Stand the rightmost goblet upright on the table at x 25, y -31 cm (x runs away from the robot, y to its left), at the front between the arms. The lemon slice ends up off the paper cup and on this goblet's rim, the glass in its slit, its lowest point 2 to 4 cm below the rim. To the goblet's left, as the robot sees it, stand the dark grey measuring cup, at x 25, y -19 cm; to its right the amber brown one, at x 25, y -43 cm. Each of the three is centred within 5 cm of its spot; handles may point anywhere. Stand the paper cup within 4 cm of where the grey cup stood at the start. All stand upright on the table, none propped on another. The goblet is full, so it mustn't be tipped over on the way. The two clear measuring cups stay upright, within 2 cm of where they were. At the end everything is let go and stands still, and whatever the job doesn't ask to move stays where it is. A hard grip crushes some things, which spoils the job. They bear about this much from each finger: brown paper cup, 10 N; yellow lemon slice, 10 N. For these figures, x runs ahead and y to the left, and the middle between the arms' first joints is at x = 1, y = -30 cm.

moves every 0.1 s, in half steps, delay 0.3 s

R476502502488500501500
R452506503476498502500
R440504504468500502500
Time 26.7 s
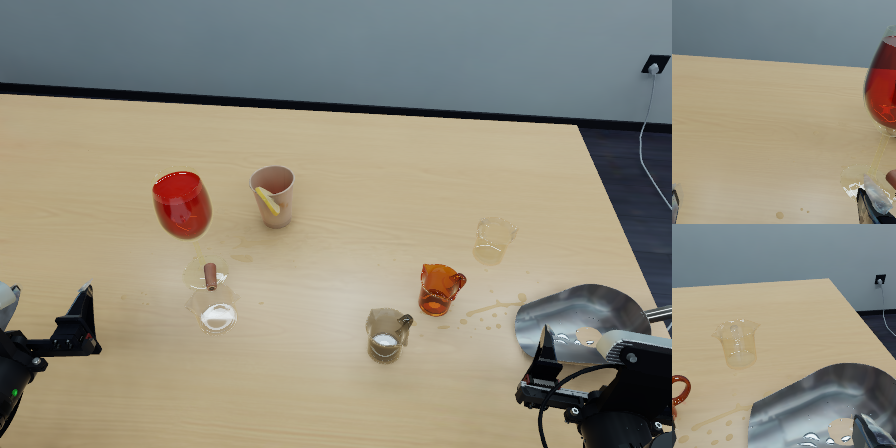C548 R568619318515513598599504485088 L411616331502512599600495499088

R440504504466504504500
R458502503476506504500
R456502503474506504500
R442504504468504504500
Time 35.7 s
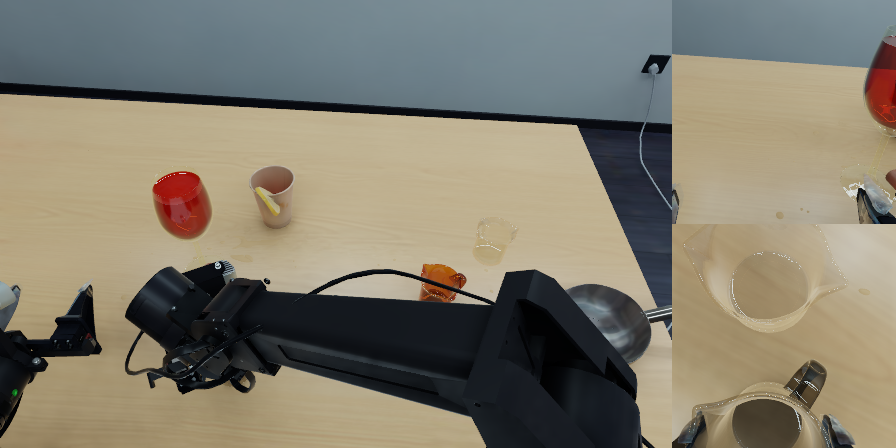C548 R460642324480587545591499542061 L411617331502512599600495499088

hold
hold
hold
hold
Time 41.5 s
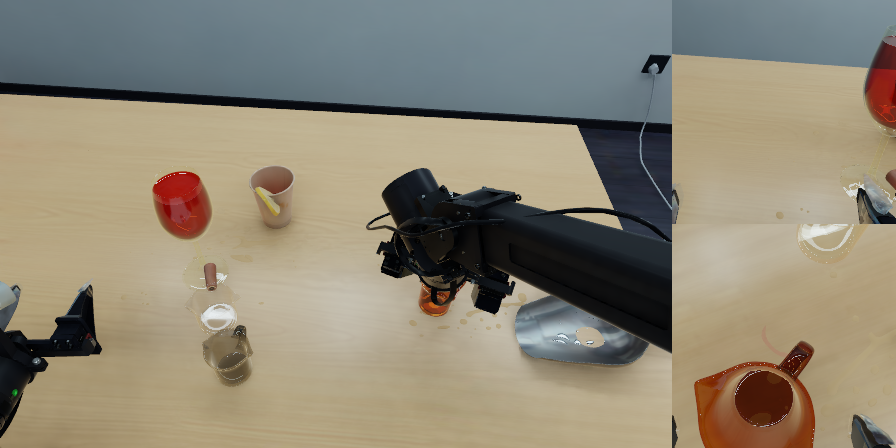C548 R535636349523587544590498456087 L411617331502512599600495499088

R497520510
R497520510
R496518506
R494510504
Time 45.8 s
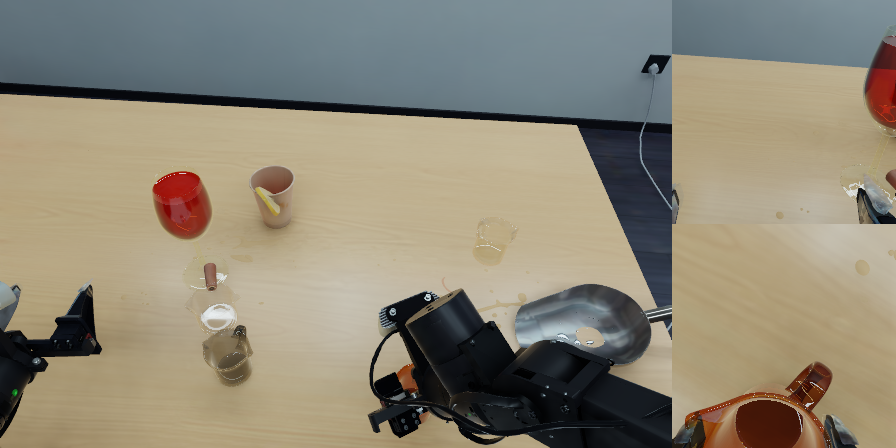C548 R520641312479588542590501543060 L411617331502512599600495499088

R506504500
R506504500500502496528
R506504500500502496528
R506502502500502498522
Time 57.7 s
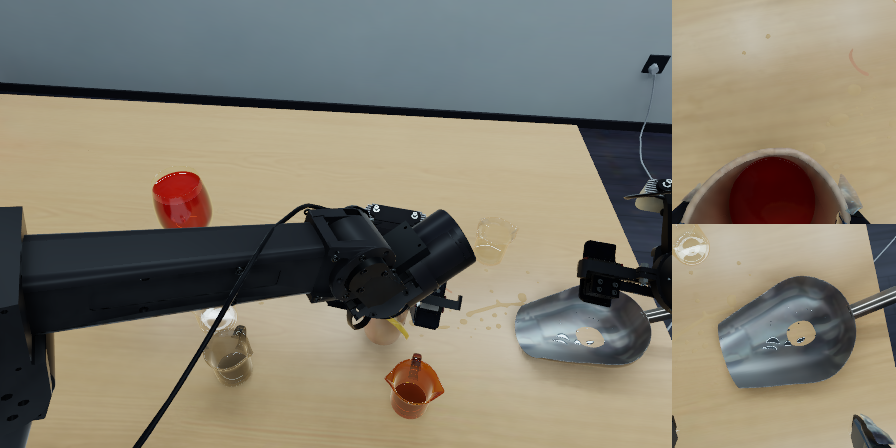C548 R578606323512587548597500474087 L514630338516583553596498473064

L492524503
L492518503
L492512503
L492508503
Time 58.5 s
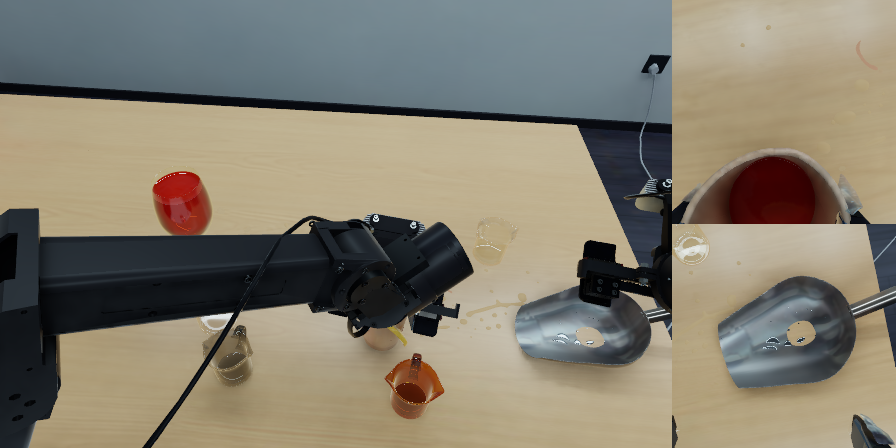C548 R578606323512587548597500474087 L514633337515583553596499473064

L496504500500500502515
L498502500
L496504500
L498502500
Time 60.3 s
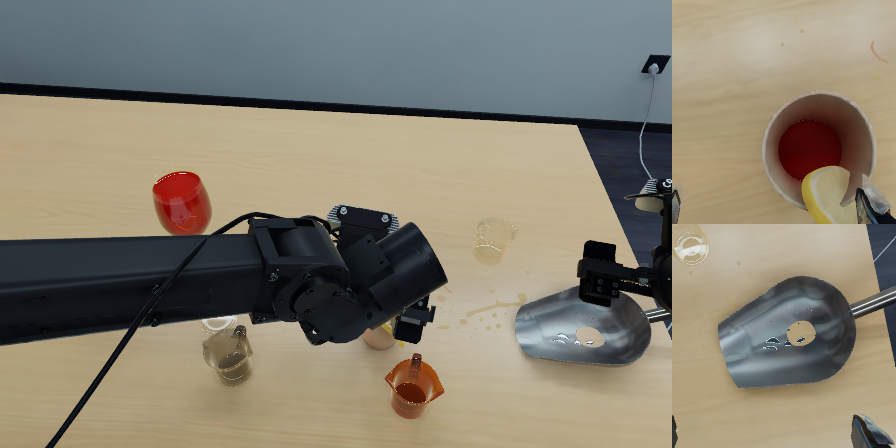C548 R578606323512587548597500474087 L502622331514579559597502475087

L443480514520496493500
L429476519522494493500
L451478517518496493500
L453478515518496495500
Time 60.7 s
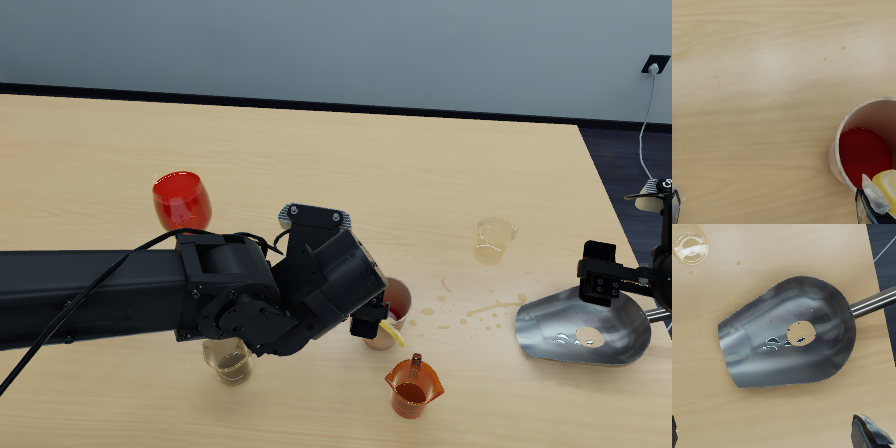C548 R578606323512587548597500474087 L490620333514573567598502478087

L443480514520496495500
L429476517522494495500
L451480515518496495500
L451480515518496495500
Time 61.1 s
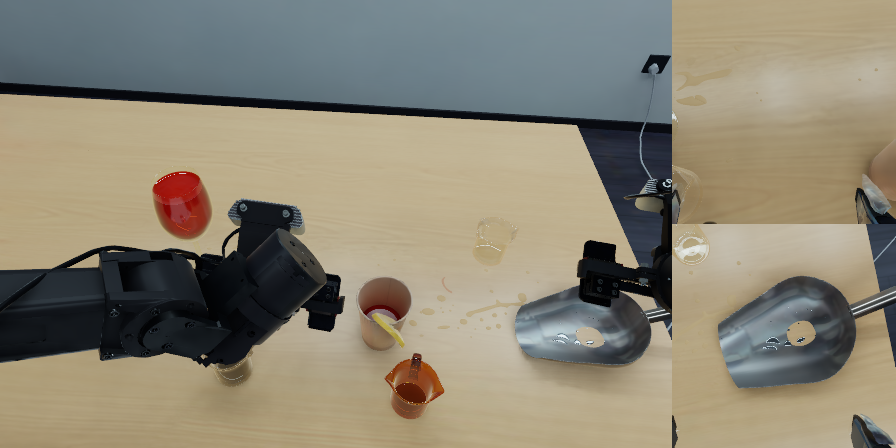C548 R578606323512587548597500474087 L478617335513565575598501481087

L441480514520496497500
L429476517522494497500
L453480515518496495500
L455482513516496495500
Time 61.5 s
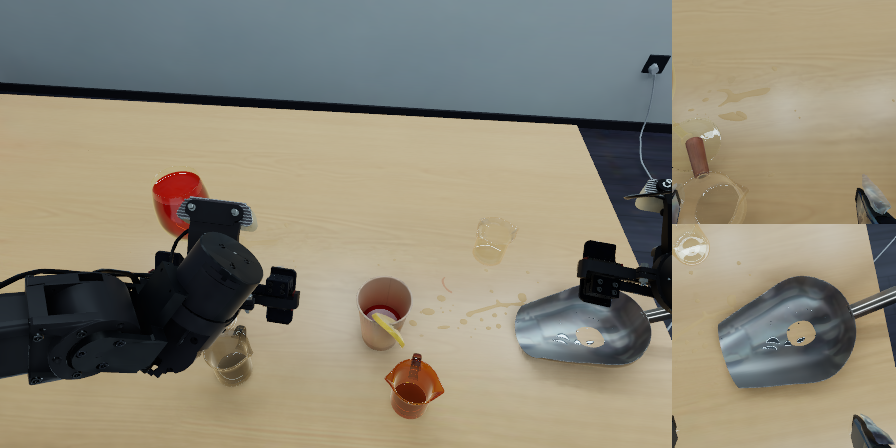C548 R578606323512587548597500474087 L466614337512557581599501484087

L453482511516498497500
L451480511516498497500
L465484510514500495500
L474488508512500495500
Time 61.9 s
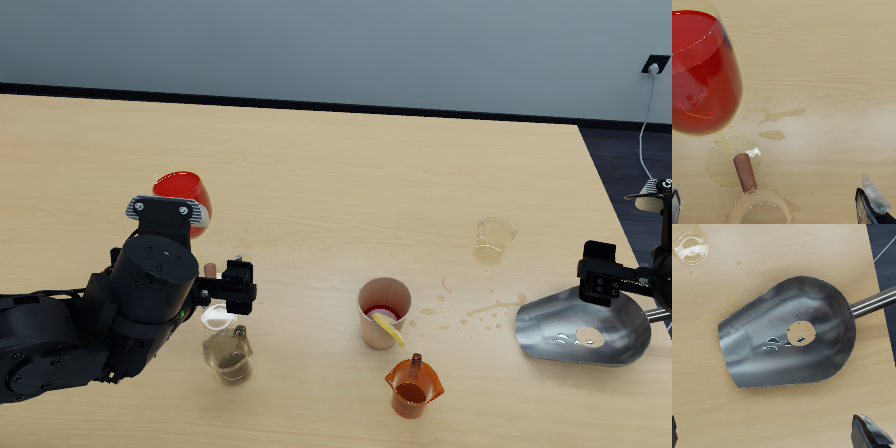C548 R578606323512587548597500474087 L455612339510548587599502488087

L480490507510500497500
L484488507508502497500
L488490505506502496500
L492492505506502496500
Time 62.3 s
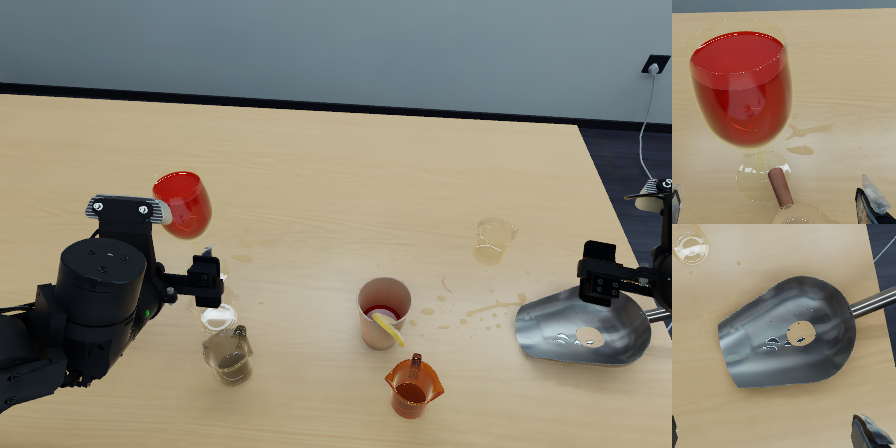C548 R578606323512587548597500474087 L447610341508541591600502490087

L492492505506502498500
L490492505506502498500
L490490505506500496500
L498492502506502496500
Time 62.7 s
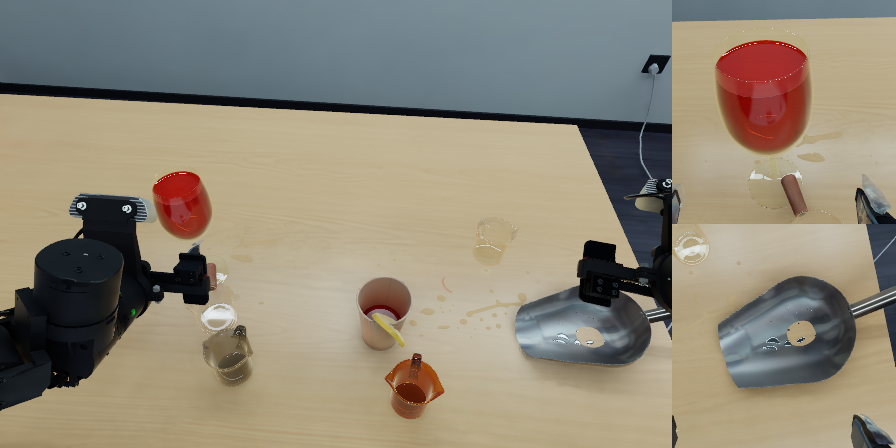C548 R578606323512587548597500474087 L443609342508539592600502491087

L504494502
L506496502
L504494502
L504494502
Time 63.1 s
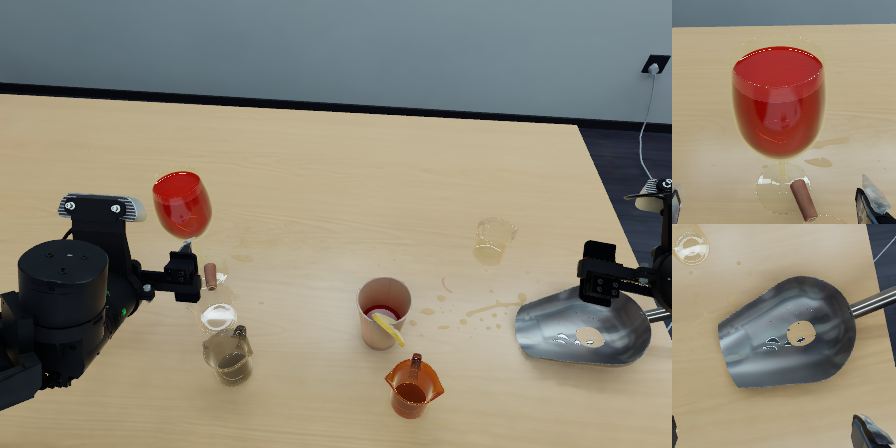C548 R578606323512587548597500474087 L441608342507537593600502491087

L506496502
L504496502
hold
hold
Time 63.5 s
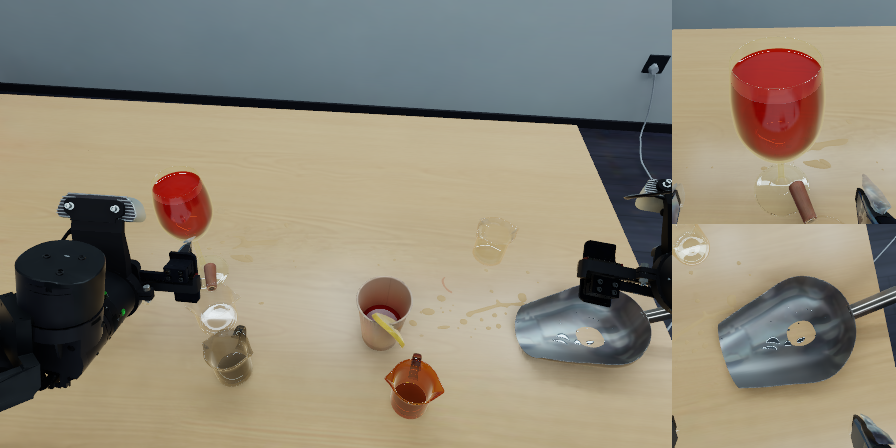C548 R578606323512587548597500474087 L441608342508536593600501491087

hold
hold
L503508520
L505514540
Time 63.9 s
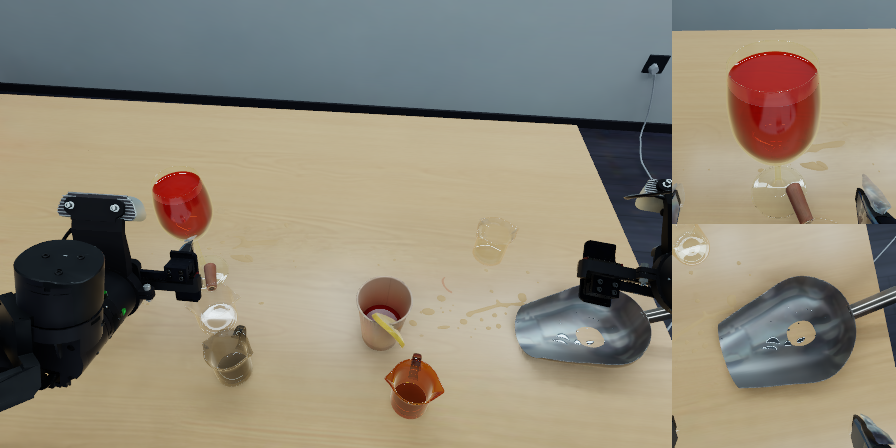C548 R578606323512587548597500474087 L442608342509535593600501490087

L508520560
L510516563
L509506550
L509500540
L506502538
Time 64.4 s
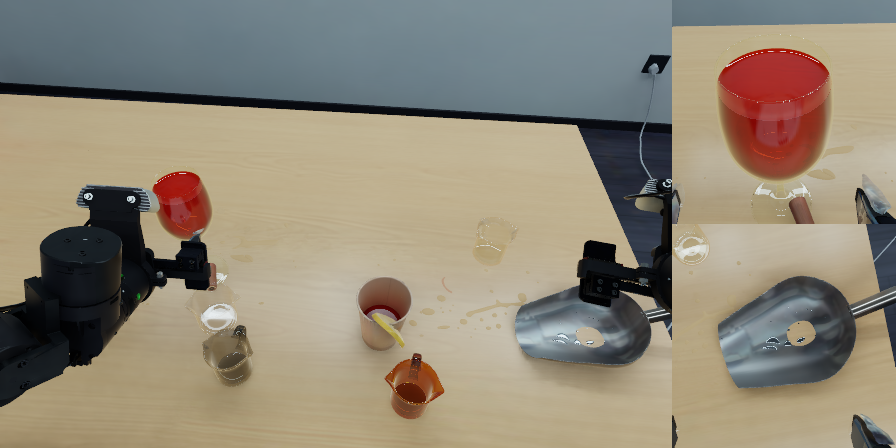C548 R578606323512587548597500474087 L442613350508537593600502491087

L506504536
L506500526
L505498522
L503498520
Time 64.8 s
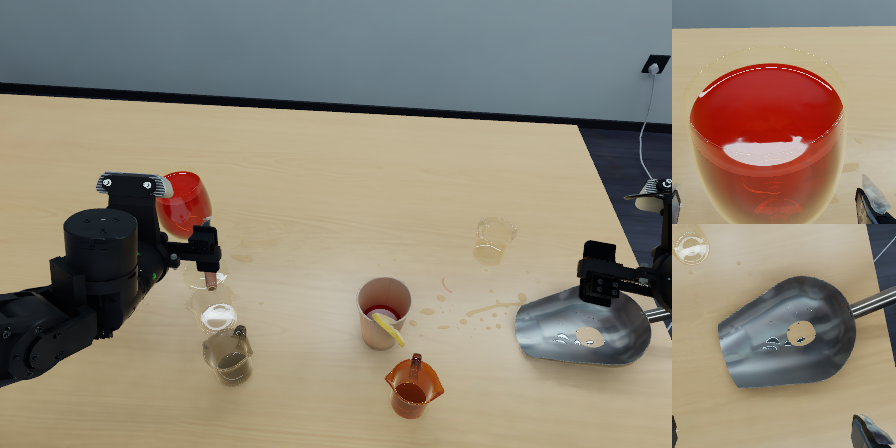C548 R578606323512587548597500474087 L443615358508537593600501491087

L503500518
L503500516
L503500516
L503498518
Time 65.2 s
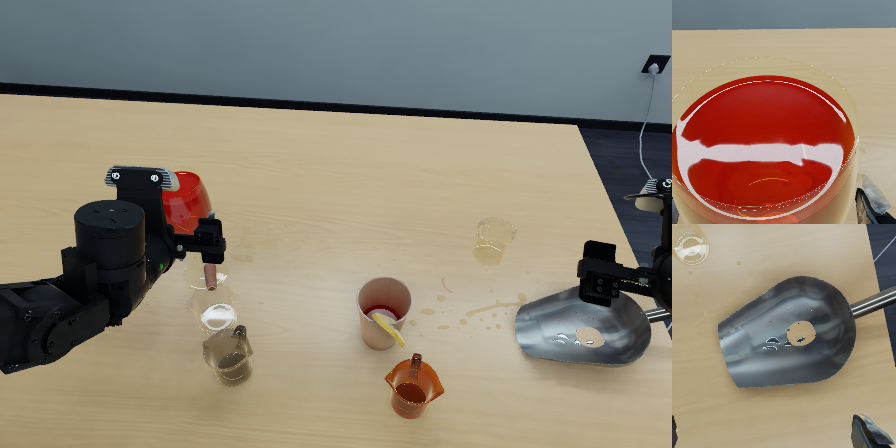C548 R578606323512587548597500474087 L443616362509536593600501491087

L503496514
L502496506
L502496502
L502496502500500500468
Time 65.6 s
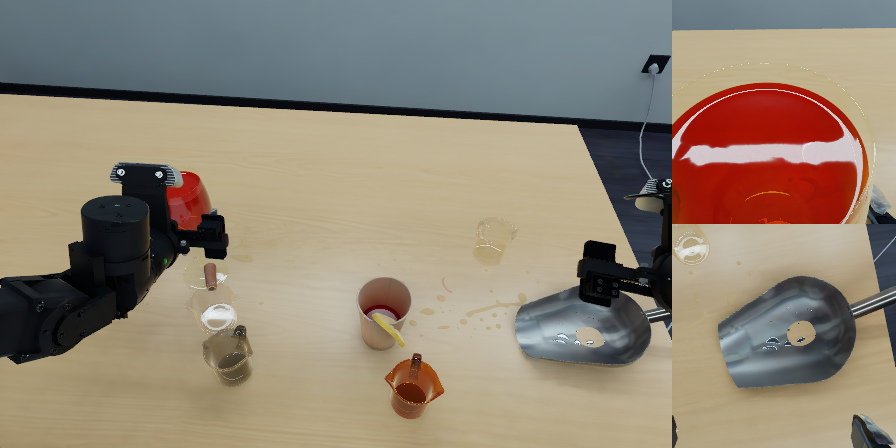C548 R578606323512587548597500474087 L443617364509536593600501490087

L502496502500500500468
L502498502500500500477
L500498502500500500477
L500498500500500500477
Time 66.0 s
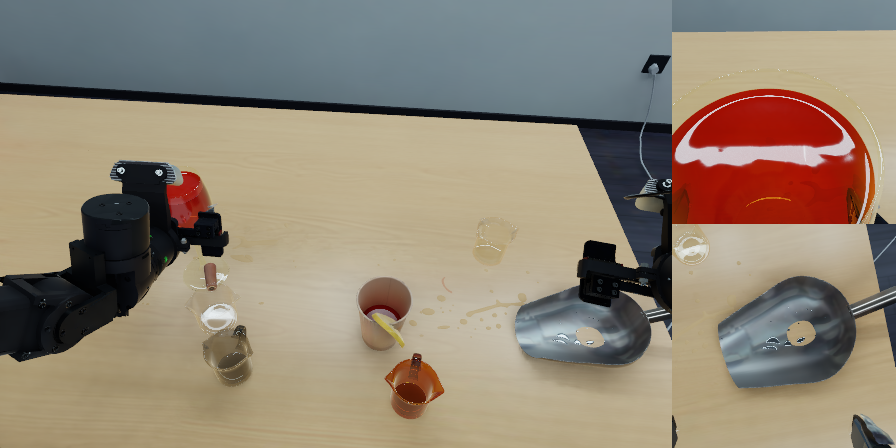C548 R578606323512587548597500474087 L443617365508536593600501491078

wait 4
L506498502500488500490
L512498503500476500490
L518498503502462498490
L516496503502456498490
L524496500502474498490
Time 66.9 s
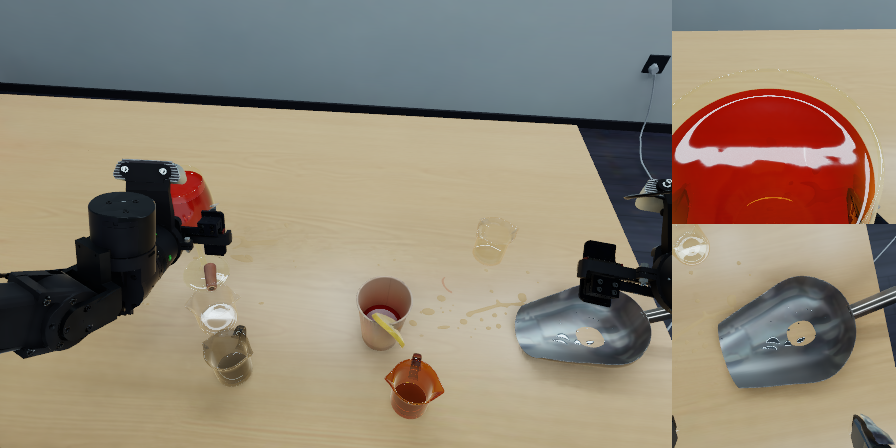C548 R578606323512587548597500474087 L444617365505537593600502494078

L532496498502492498490
L536496496502516498490
L540496493502532498490
L540494491502542498490
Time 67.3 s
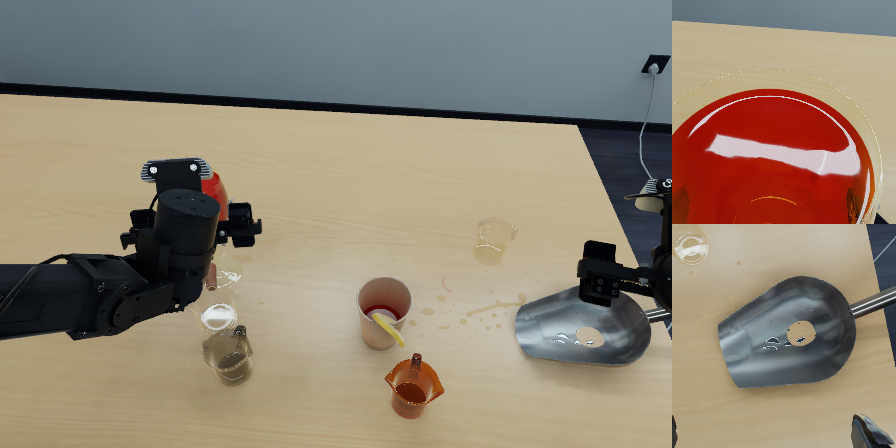C548 R578606323512587548597500474087 L450617365489537592599502511078

L544494491502546500490
L546494491502546500490
L547494489504546498490
L549496481504546498490
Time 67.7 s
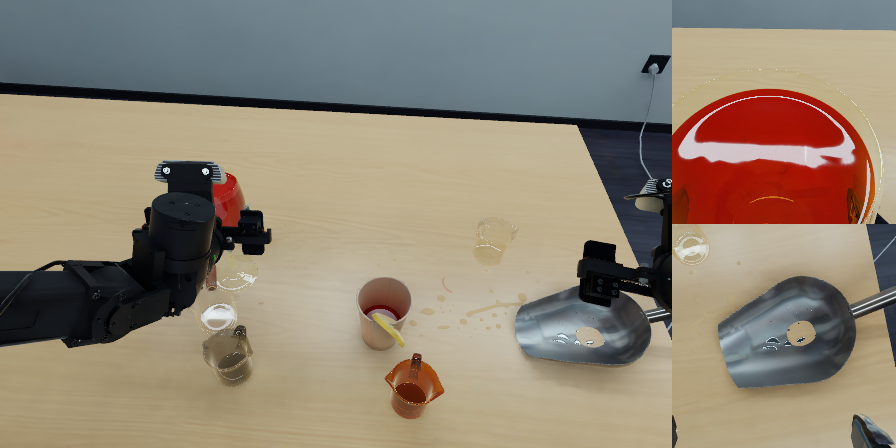C548 R578606323512587548597500474087 L456617364506537593600501493078

L551494477502548498490
L554496464502548500490
L555496454502548500490
L554496442502544498490
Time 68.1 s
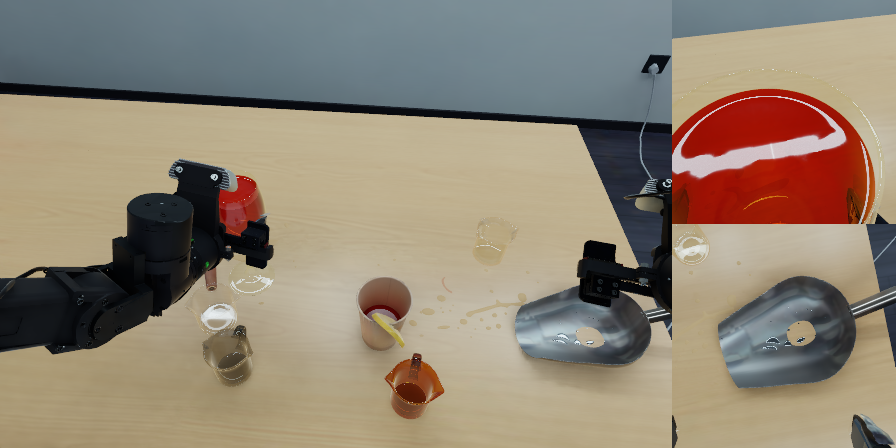C548 R578606323512587548597500474087 L464617362531537587594501466078

L554498432502540498490
L544498441502532498490
L540498439502526498490
L538500433502522498490
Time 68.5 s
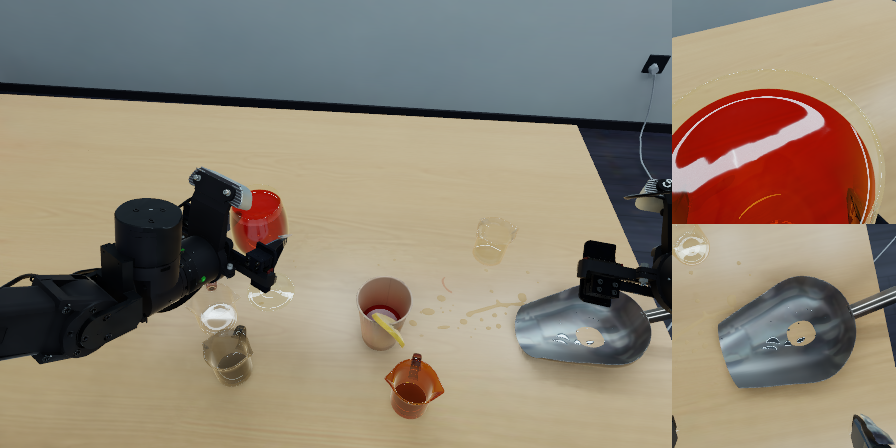C548 R578606323512587548597500474087 L473617354553537576582500442078

L541500425500522498490
L527500448500516498490
L525502450500514500490
L527502446500514500490
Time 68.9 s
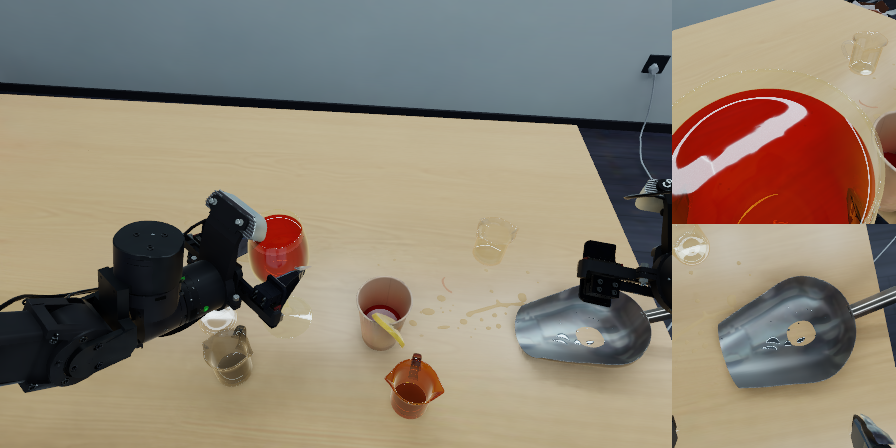C548 R578606323512587548597500474087 L481617342565537566571500430078

L530502440500516498490
L518502463500510498490
L512502471500506498490
L512502473500504500490
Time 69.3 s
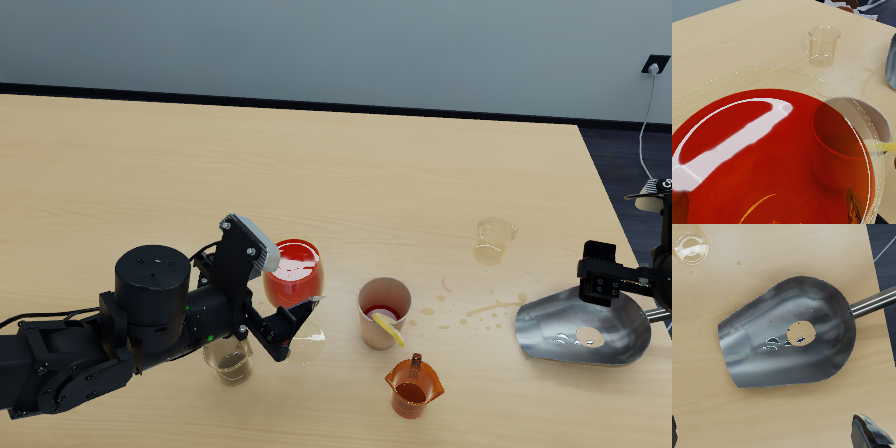C548 R578606323512587548597500474087 L486617332571537560564501423078

L516502469500506500490
L512504473498506498490
L509504479
L507502482
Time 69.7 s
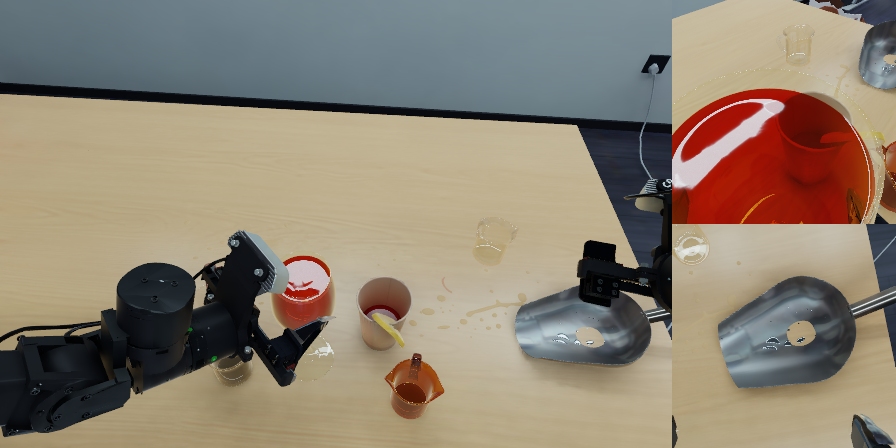C548 R578606323512587548597500474087 L489617327574536557560501420078

L507502482500504500490
L507502482
L507502484
L505504488
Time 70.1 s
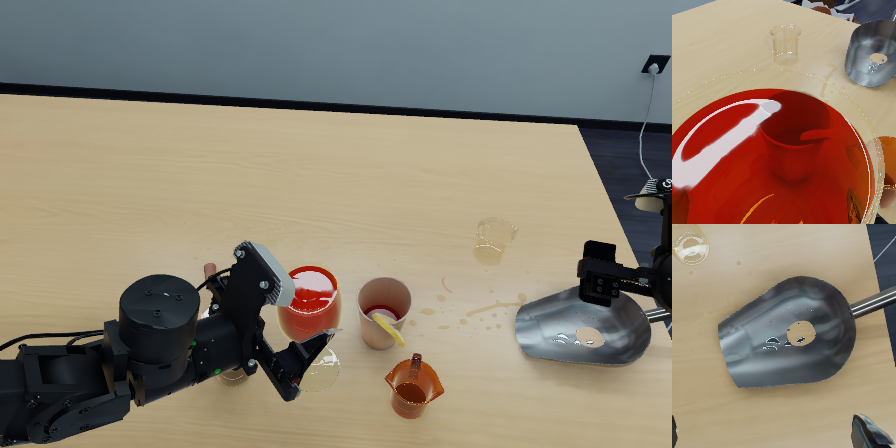C548 R578606323512587548597500474087 L491617323575536555559501419078

L501502492
L502502496
L502502496
L500502496
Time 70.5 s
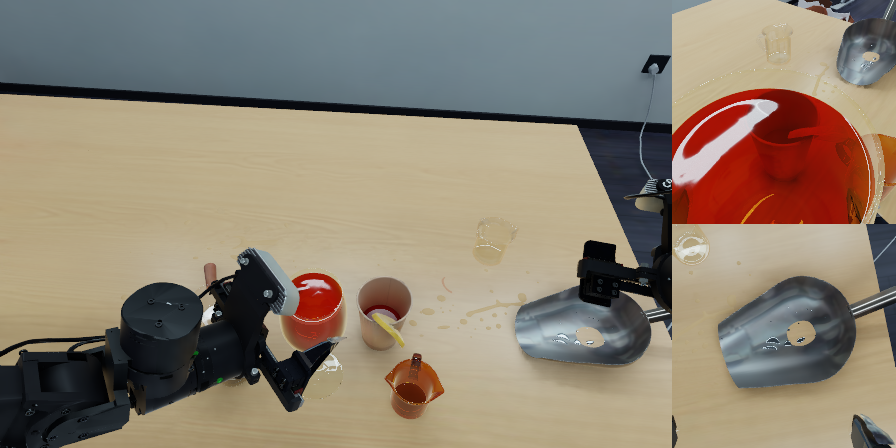C548 R578606323512587548597500474087 L492617321576536554558501419078

L500502496498502498514
L502502496498502498510
L502502498500502500509
hold
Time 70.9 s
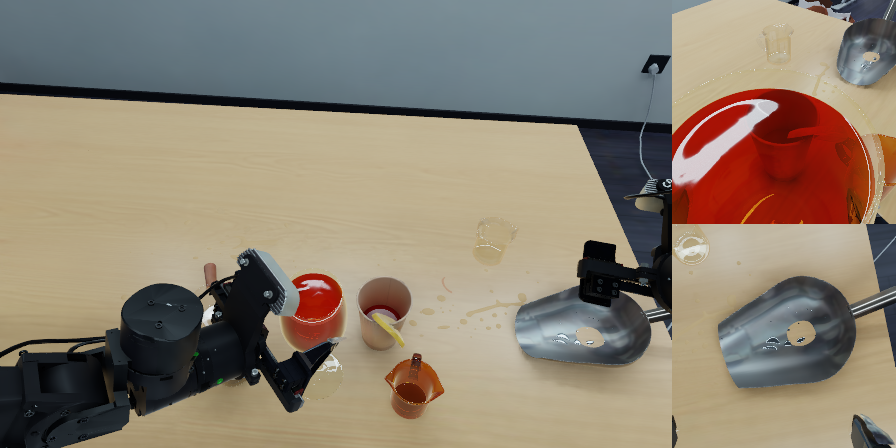C548 R578606323512587548597500474087 L492617321576536555558501419078

hold
hold
hold
hold
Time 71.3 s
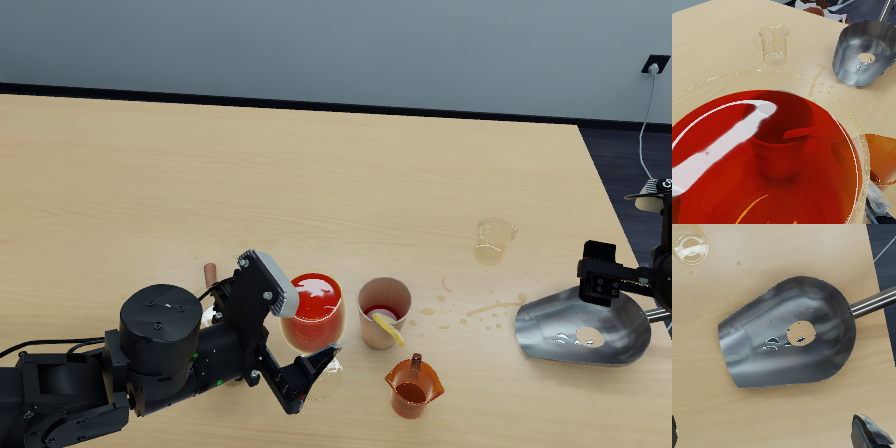C548 R578606323512587548597500474087 L492617321576536553557500418087

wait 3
R480506497504492496460 L483494487
R462512494510482493460 L468486476
R451514491513476491460 L450480469
R451512493513476489471 L438482468498498502500
R458510497513480489483 L438486470496496504500
R460510497513480491494 L433492488494488506500
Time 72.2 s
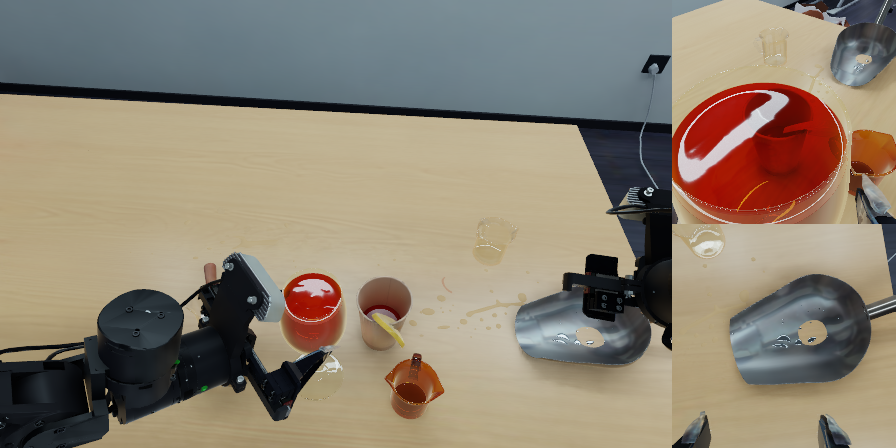C548 R573608322510585551598499482049 L488614318577534554557500418087

R460512495513480491500 L428496505494482506500
R458512495513478491500 L423498513494478506500
R458510495515480491500 L425502523494476506500
R456510497517480491500 L428504531492474506500
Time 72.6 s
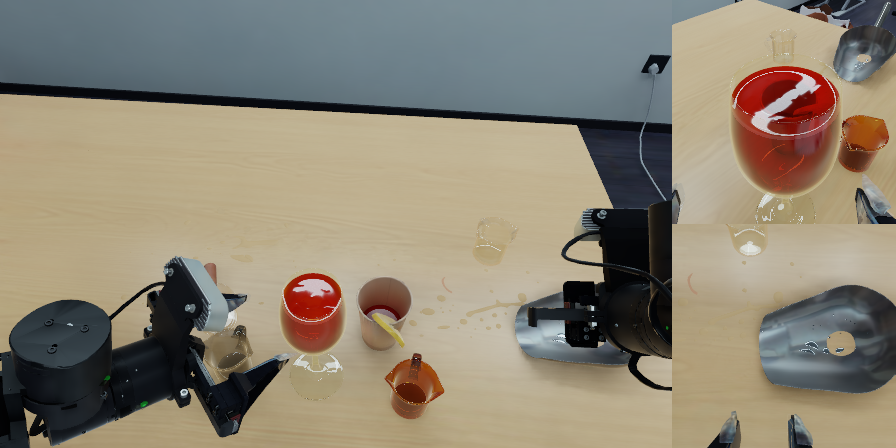C548 R563611320507580559600494496026 L476609314575534557560500420087

R458510497515480491500 L430502535494472506500
R458510497515480491500 L432496534494474504500
R456510495517480491500 L430494537494474504500
R456510495517482491500 L432494534494474502500
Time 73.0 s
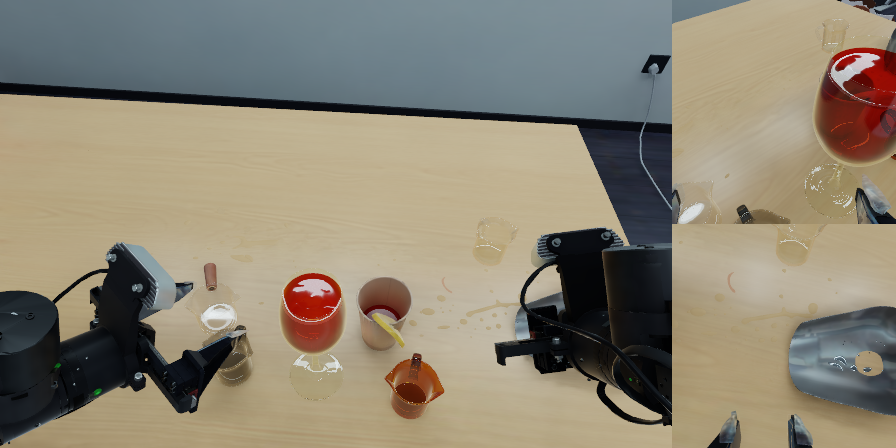C548 R554613318501575566599489511026 L462609319564538567572501431087

R456510497517482491500 L436494532494476502500
R454510497518482493500 L434494532494476502500
R458508497518482495500 L440492530496478502500
R448510495522480493500 L448494525496482502500
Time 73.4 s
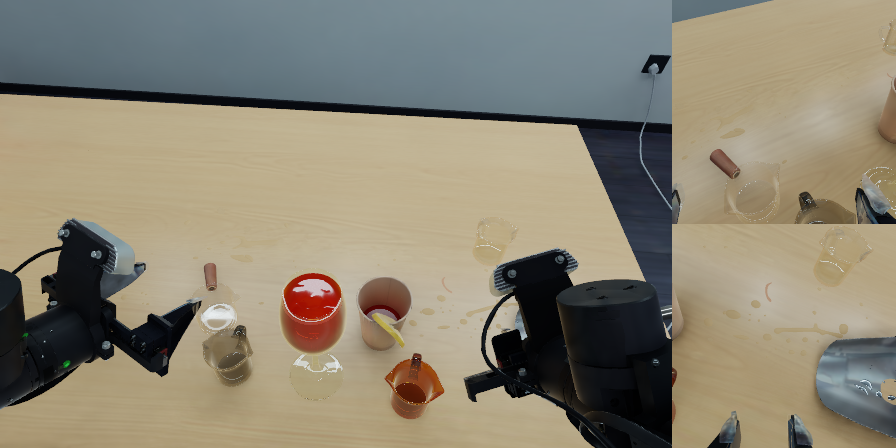C548 R545616316494568573595482525026 L449607327549541577584500446087

R439512494524476492500 L455494523496484502500
R460506497518484495500 L473498512496490502500
R466500500516488497500 L492498503
R464502498516488495500
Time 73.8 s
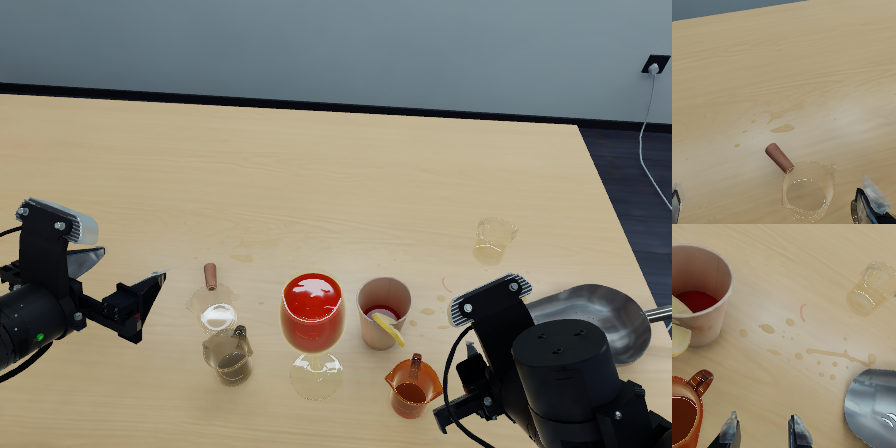C548 R535619314486561578589474537026 L437606333536542583592500460087

R464506496516488495500
R472504498514490497500
R484500503510496499500
R486498503508496499500
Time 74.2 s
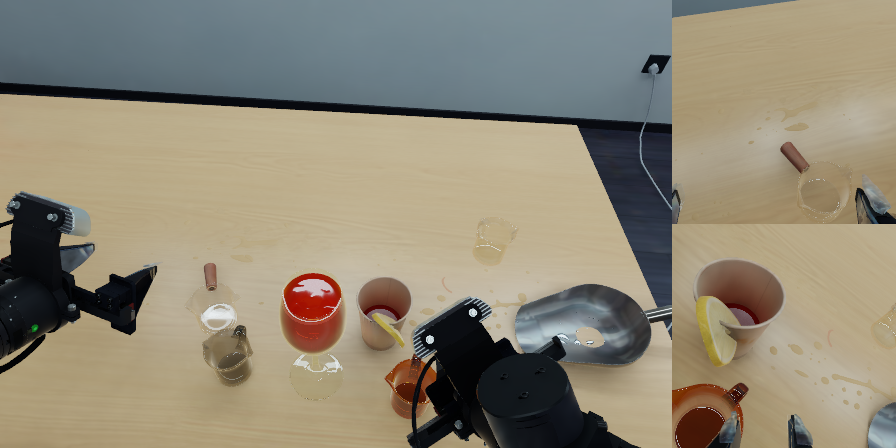C548 R527621312479555581584468544026 L435606334533544584593500463087

R486500501508496499500
R486502499508496499500
R486500499508496499500
R486500501508496499500
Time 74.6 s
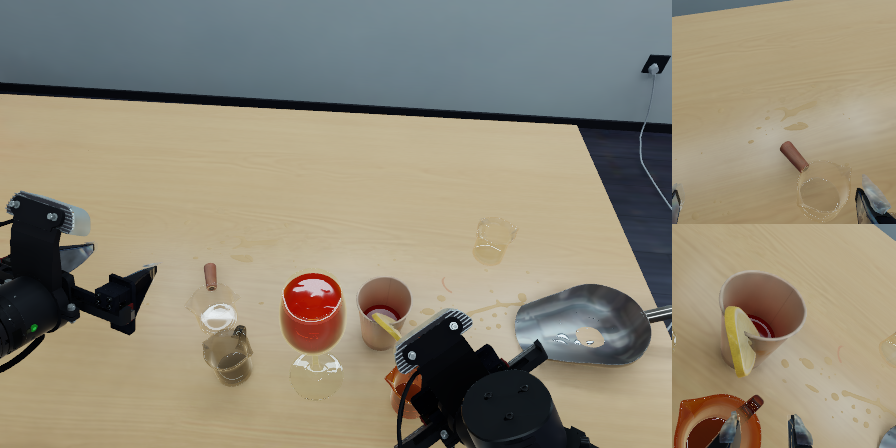C548 R523622312475551582581465547026 L435606334533544583593500463087

R486500501508496497500
R490500501508498497500
R496498502
R500498504
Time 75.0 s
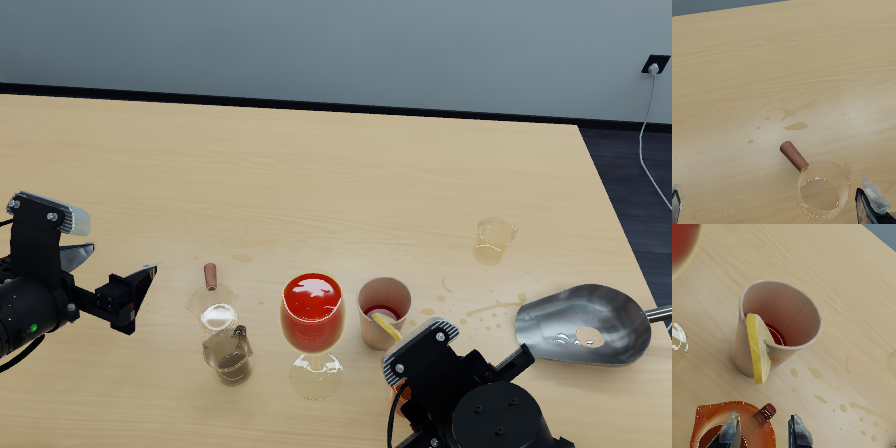C548 R520623311472548583579462549026 L435606334533544583593500463087

R502498502
hold
hold
hold
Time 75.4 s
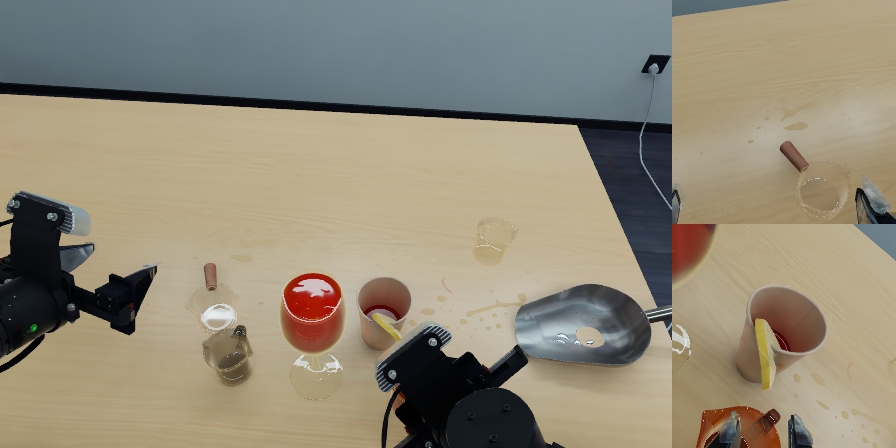C548 R519623311471547584578460549026 L435606334533544583593500463087

hold
hold
R493508514500498502500
R488516527
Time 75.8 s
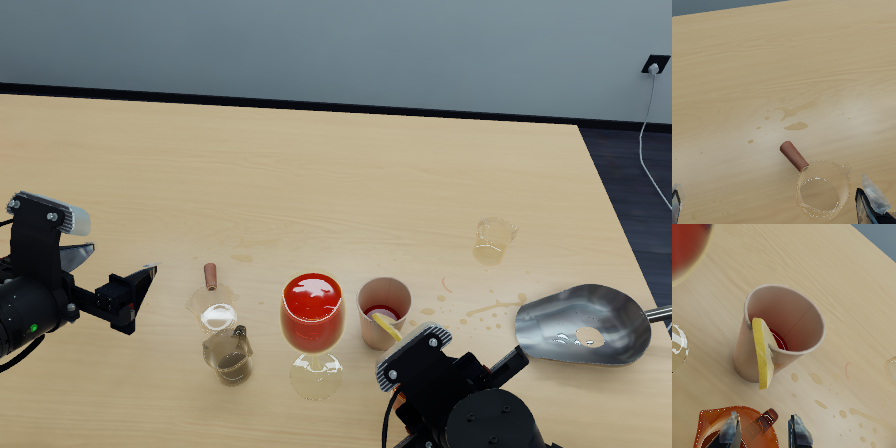C548 R519623311472546584578460548026 L435606334533544583593500463087

R480520533
R480516531500494504500
R482510527500496504500
R483506521
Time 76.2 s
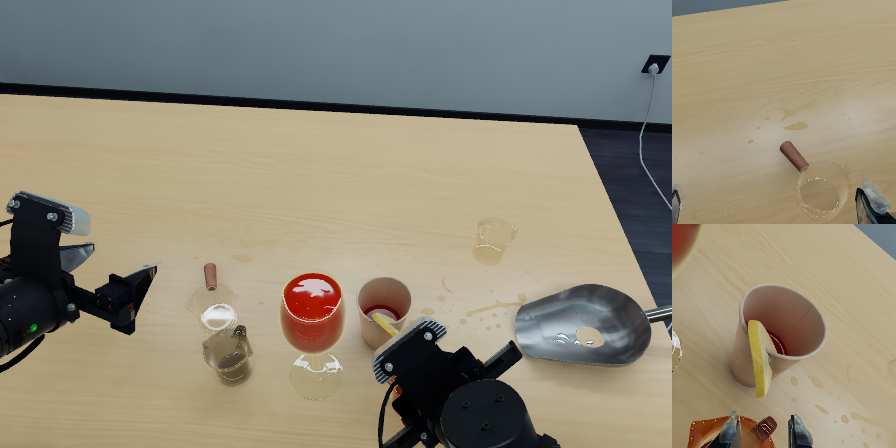C548 R519625315473547584578460548026 L435606334533544583593500463087

R489502513
R491500513
R489500513
R489502513
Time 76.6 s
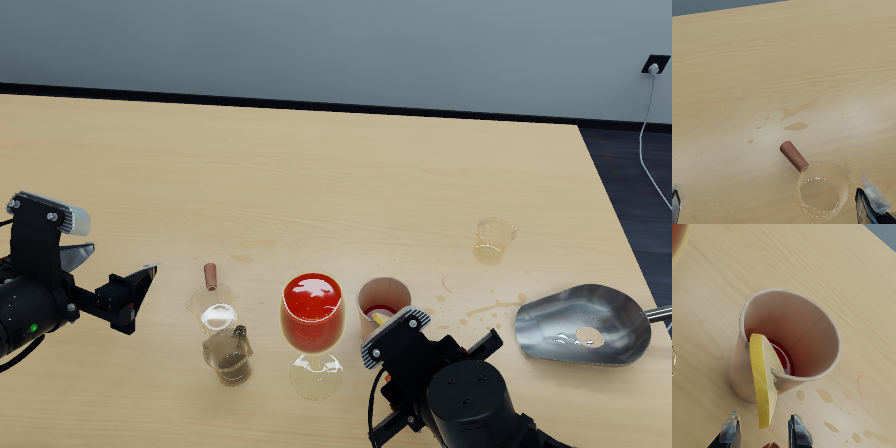C548 R516629319472547584578460549026 L435606334533544583593500463087

R489500515
R489500515
R491498511
R492496506
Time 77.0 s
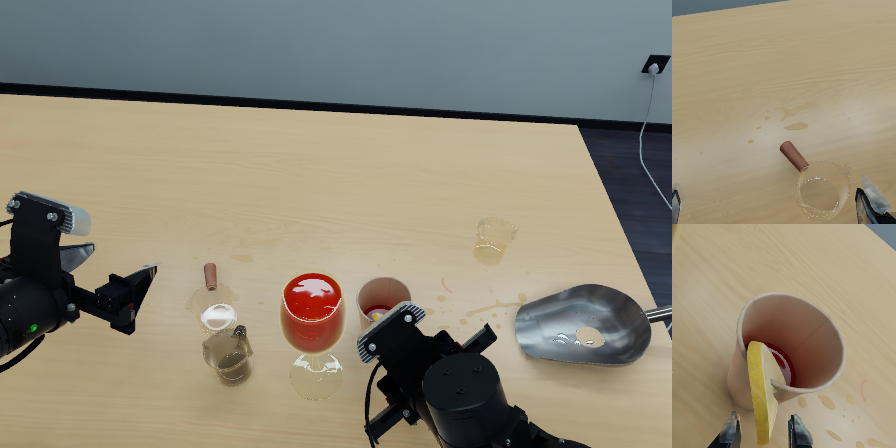C548 R516630321472547584578460549026 L435606334533544583593500463087

R494494502
R494496502500496502480
R494496502500496502480
R494496500500498502490
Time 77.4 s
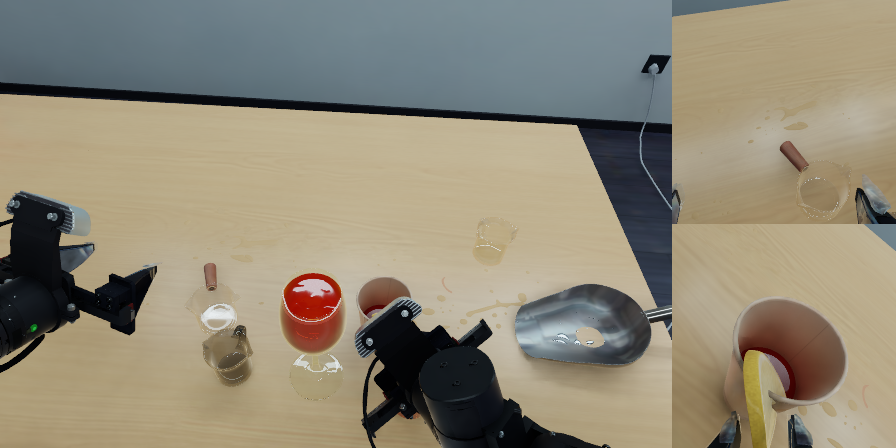C548 R515630323472547584578460549026 L435606334533544583593500463087

R496496500
R498496500
hold
hold
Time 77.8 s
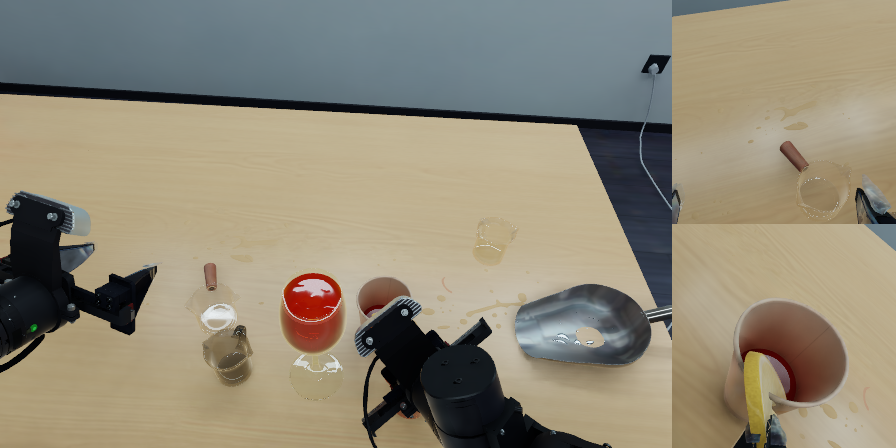C548 R515630323471547583578461549006 L435606334533544583593500463087

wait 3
R498492504
R499484510
R501476508
R502472504502500500507
R504458500
R504454494
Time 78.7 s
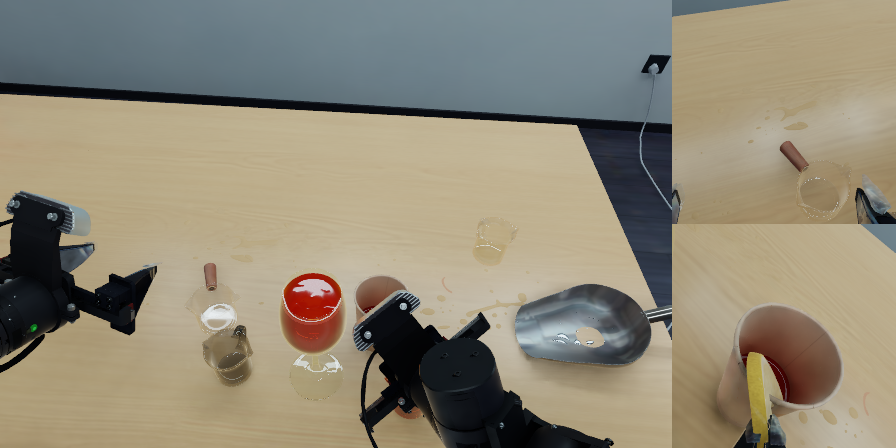C548 R514628324470547583578462550006 L435606334533544583593500463087

R505454492
R505460492496500494500
R508482495496502494500
R508500497498502494500
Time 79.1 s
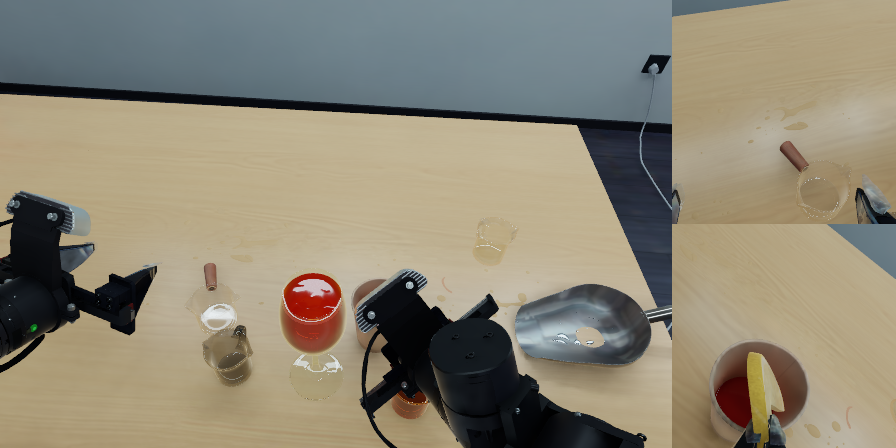C548 R513618324469544584578462549006 L435606334533544583593500463087

R508512497
R506508498
R506508498
R506508500
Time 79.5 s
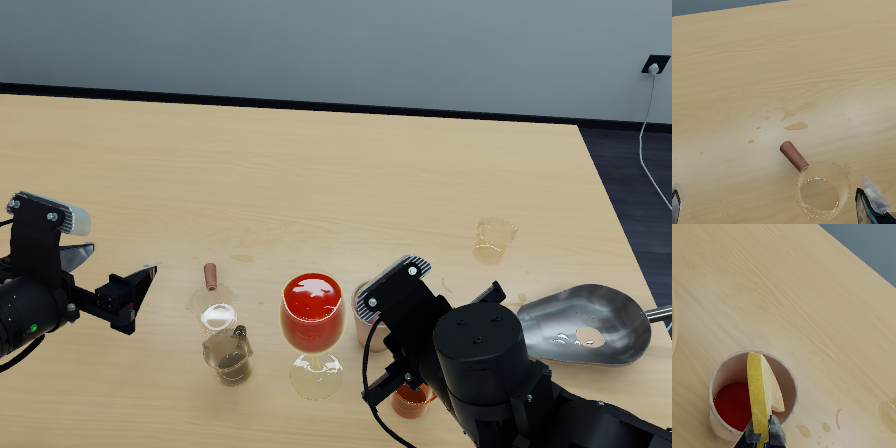C548 R514613323469545583578462550006 L435606334533544583593500463087

R504508500
R502506500
R502504500
hold
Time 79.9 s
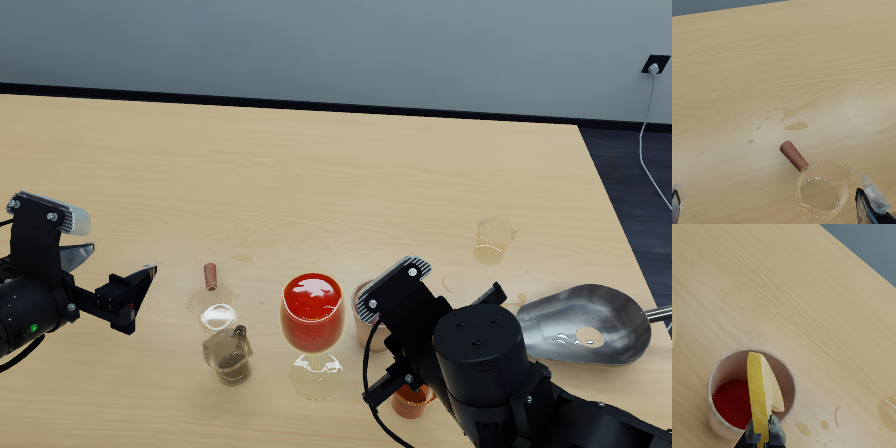C548 R514614323470546584578461549006 L435606334533544583593500463087

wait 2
R500480500
R500460500
R498424500
R498404500500498502500
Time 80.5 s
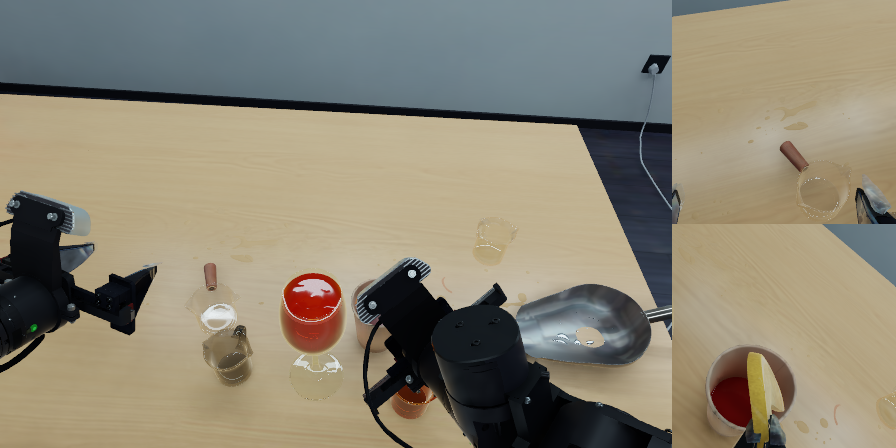C548 R514614323470547583577461549006 L435606334533544583593500463087

R492410495498486500500
R485426487494474498500
R475458482492464497500
R471476482492458497500
